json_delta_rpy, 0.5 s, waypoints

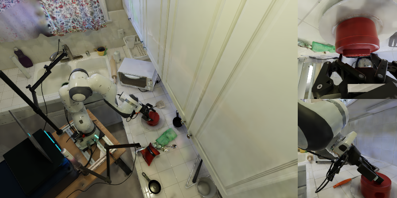R 460 -322 82, 39 -68 -62, 87 49 1, 88. Camera -72 -787 1290, 42 42 -81, 70 -71 0

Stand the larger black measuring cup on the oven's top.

{"arm": {"position": {"x": 24.8, "y": -0.3, "z": 30.3}, "rotation": {"roll": -0.2, "pitch": 6.9, "yaw": -5.3}, "grip": 0.54}}
